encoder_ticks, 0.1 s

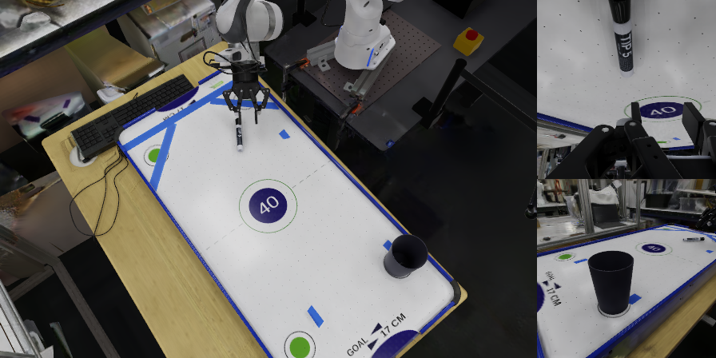R joints 12 5 -21 -147 90 140 -142, 491 14 177, 44 54 -72, -78 63 0, 43. Camera 898 602 1188, -28 -35 -89, -75 66 -2
2181,2101,1806,376,3073,3644,435,43

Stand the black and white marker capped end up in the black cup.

2131,2198,1773,435,3045,3549,376,42
